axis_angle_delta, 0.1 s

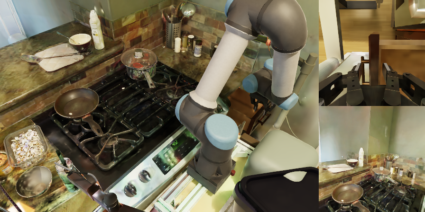R 480 14 166, 6 -7 -100, 0 100 -7, 40. Camera -534 -210 1052, 52 50 -69, 69 -72 0

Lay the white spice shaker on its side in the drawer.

position: 0.3 -0.2 1.2; rotation: 0.95 -0.31 -0.08 0.8; gripper: 4.5
